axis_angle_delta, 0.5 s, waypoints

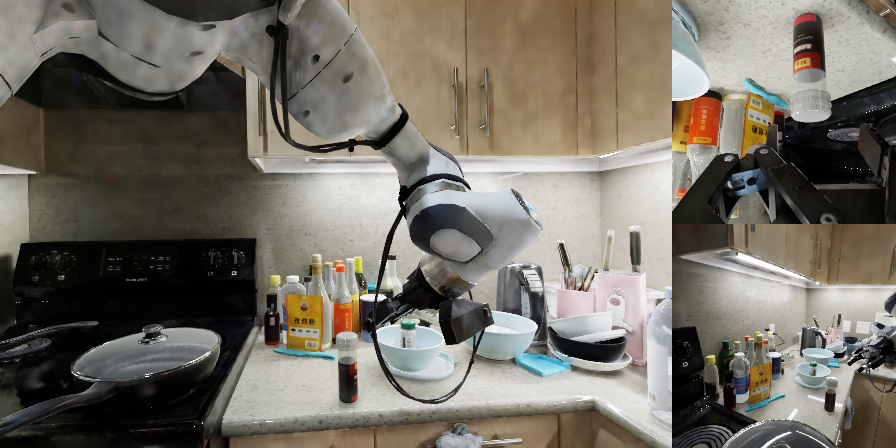R 649 -144 187, 33 71 -63, -91 41 -2, 64. Camera 25 -323 387, 92 40 -1, 40 -92 -2

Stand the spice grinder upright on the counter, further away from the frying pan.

position: -0.8 -0.1 -0.4; rotation: -0.27 0.81 0.52 1.9; gripper: 6.3
